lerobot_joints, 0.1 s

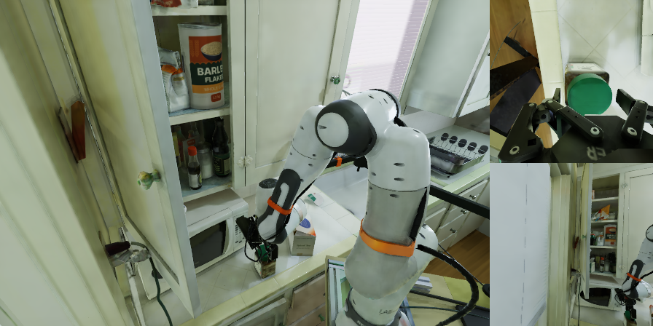R joints -44 13 8 -156 -9 170 114, 325 -221 109, 0 0 -100, 61 -79 0, 85. Camera 234 466 940, 21 -83 -51, -97 -24 0
{"j1.pos": -43.9, "j2.pos": 12.9, "j3.pos": 7.8, "j4.pos": -156.3, "j5.pos": -8.5, "j6.pos": 169.9, "j7.pos": 113.8, "grip.pos": 100}

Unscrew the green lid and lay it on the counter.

{"j1.pos": -44.3, "j2.pos": 12.8, "j3.pos": 7.9, "j4.pos": -156.2, "j5.pos": -8.6, "j6.pos": 169.6, "j7.pos": 113.2, "grip.pos": 95}
